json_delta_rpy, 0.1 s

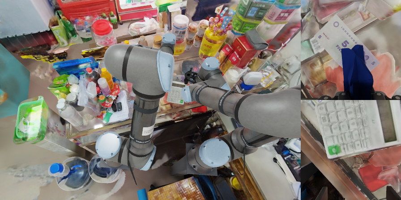R 392 -210 82, 2 2 -100, 93 -36 1, 87. L 561 -14 62, -1 0 -100, 99 -15 -1, 27. Camera -147 47 994, 46 2 -89, 7 -100 1

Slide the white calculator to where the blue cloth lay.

{"right": {"position": {"x": 1.8, "y": -16.9, "z": 21.4}, "rotation": {"roll": 0.7, "pitch": -0.5, "yaw": -2.0}, "grip": 1.00}, "left": {"position": {"x": -0.2, "y": -25.5, "z": 3.1}, "rotation": {"roll": -0.9, "pitch": -2.7, "yaw": -2.2}, "grip": 0.00}}
